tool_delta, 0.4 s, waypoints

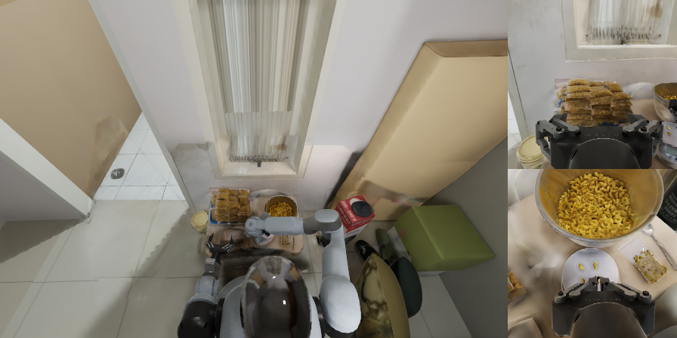R 64 1260 550, 25 92 32, 79 0 -61, 6. L -189 1128 477, 11 29 95, 99 2 -12, 102. Camera 1312, -1 77 64, 100 2 0

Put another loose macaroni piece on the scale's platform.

R495501508500500500496
